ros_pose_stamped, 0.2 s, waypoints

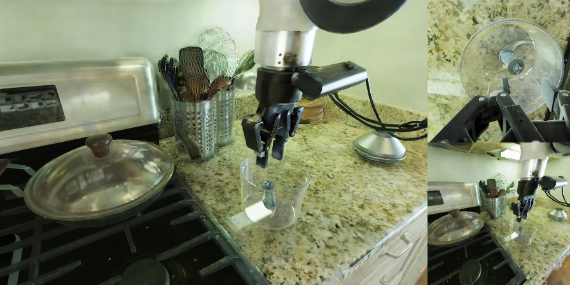R 481 229 138, 0 0 -100, -18 98 0, 41. Camera 198 500 363, 79 -42 -45, -47 -88 -1
pose: {position: {x: 0.4813, y: 0.2292, z: 0.1379}, orientation: {x: -0.091, y: 0.996, z: 0.001, w: 0.001}}
gripper: {position: 0.0411}

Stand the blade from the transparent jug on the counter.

pose: {position: {x: 0.4809, y: 0.2260, z: 0.1238}, orientation: {x: -0.090, y: 0.996, z: 0.001, w: 0.001}}
gripper: {position: 0.0409}
